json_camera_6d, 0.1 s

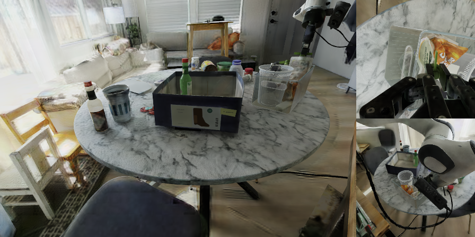R 522 -274 767, -25 97 4, -48 -9 -87, 15. Camera 339, -6 -87 -49
{"arm": {"position": [0.522, -0.274, 0.767], "rotation": [0.838, 0.235, -0.492, -0.484, -0.093, -0.870], "gripper": 0.015}}

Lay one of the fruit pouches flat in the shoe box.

{"arm": {"position": [0.524, -0.342, 0.727], "rotation": [0.834, 0.233, -0.501, -0.498, -0.075, -0.864], "gripper": 0.000}}
